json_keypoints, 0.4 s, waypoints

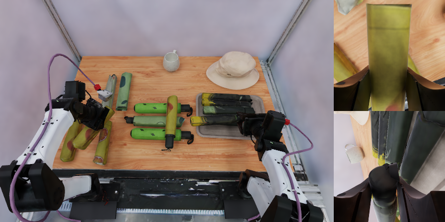R 286 -319 114, 82 -2 -57, -57 -4 -82, 34. L 265 303 130, 38 -18 -91, -53 -85 -6, 44. Camera -110 -2 859, 51 1 -86, -1 -100 -2
{"right": {"points": [187.5, -317.1, 182.9, 301.2, -317.8, 136.0, 270.2, -320.2, 92.0]}, "left": {"points": [218.9, 323.9, 238.6, 247.7, 275.7, 127.8, 281.5, 329.5, 131.5]}}

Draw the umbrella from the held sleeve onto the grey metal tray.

{"right": {"points": [171.0, -380.4, 159.4, 262.6, -389.7, 81.1, 241.0, -388.8, 61.2]}, "left": {"points": [212.4, 381.9, 175.8, 262.8, 358.6, 67.2, 264.7, 402.3, 67.5]}}
